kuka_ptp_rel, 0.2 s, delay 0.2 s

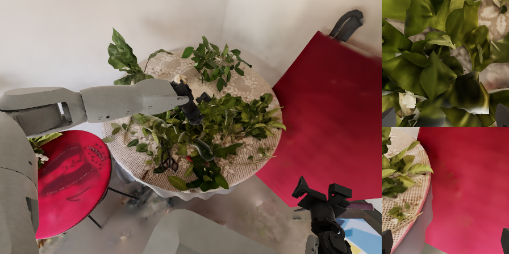R joints 31 -4 -4 126 -5 -26 0, 447 -258 246, 94 -2 -34, -2 -100 1, 89. L joints 51 57 -75 -94 65 54 1, 597 256 175, 27 -19 -94, -62 -78 -1, 80. Torso joints -123. Base. Head 24 57. Camera 130 81 843, 51 21 -84, 40 -92 1

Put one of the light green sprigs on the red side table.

L: PTP_REL {A1 -0.17, A2 -0.76, A3 -0.42, A4 0.91, A5 -0.60, A6 -0.60, A7 0.16}
L: GRIP(79.6)
